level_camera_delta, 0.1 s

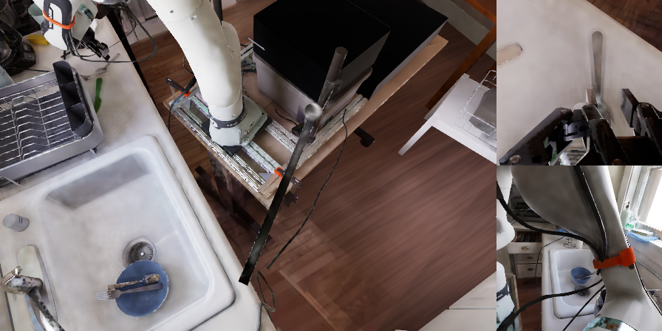R -554 862 875, 10 98 19, 89 0 -46, 30. Camera 918, 0 90 43, 100 0 0

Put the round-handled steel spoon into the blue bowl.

R498499496498499501499
